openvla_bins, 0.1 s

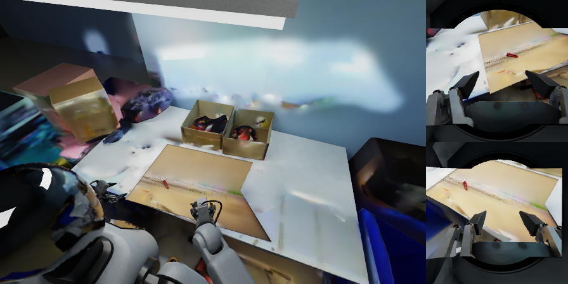R -53 316 943, -11 -7 99, 98 -14 10, 74. L -495 252 1009, 50 -10 86, 79 46 -41, 98. Camera 1091, 0 -67 -74

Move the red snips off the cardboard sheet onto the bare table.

113 121 139 124 125 123 168 128 128 128 128 128 128 255
